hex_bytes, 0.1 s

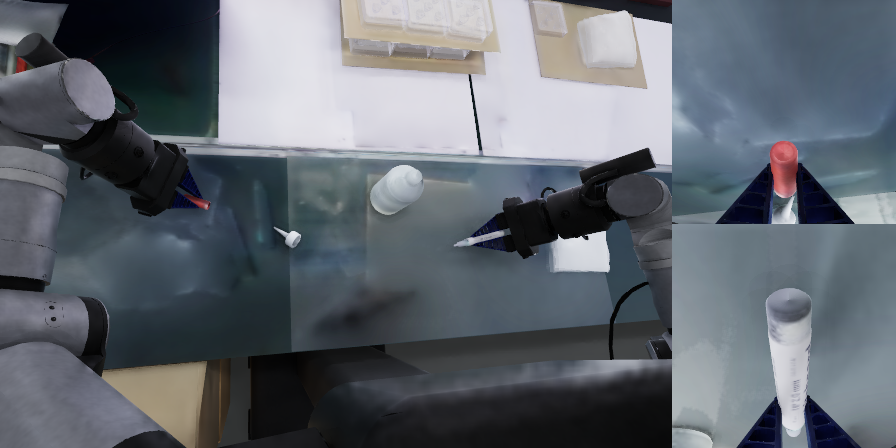R 467 661 118, -40 91 -11, 25 -1 -97, 16. L -120 662 172, 40 91 -13, 29 1 96, 16. Camera 705, 22 96 20, 98 -22 0

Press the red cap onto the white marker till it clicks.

77380382880E80482FFFF7617DB8307E28017BCFFF
